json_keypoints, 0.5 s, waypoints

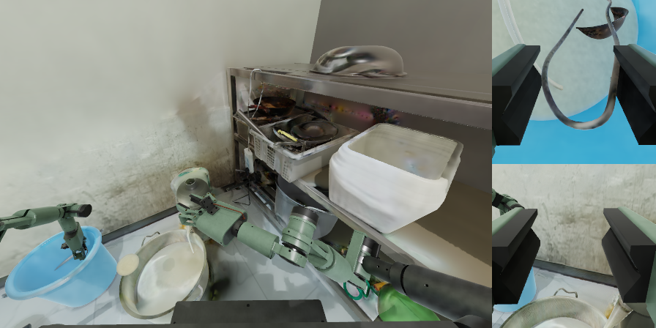R 435 182 741, 56 81 -16, 82 -57 -7, 35. L 524 877 256, -8 24 -97, 85 53 7, 38. Base. Camera 102 -3 1123, 81 0 -58, -1 -100 -2
{"right": {"points": [368.4, 84.6, 760.2, 412.7, 198.2, 743.1, 458.0, 166.4, 739.0]}, "left": {"points": [533.0, 848.0, 371.7, 548.4, 892.8, 257.7, 499.1, 862.0, 253.8]}, "base": [0.0, 0.0, 0.000]}

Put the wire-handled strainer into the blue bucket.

{"right": {"points": [368.3, 84.7, 760.3, 411.9, 198.8, 743.2, 458.8, 165.8, 739.0]}, "left": {"points": [533.6, 848.1, 372.9, 556.2, 897.0, 259.6, 494.2, 858.1, 254.2]}}
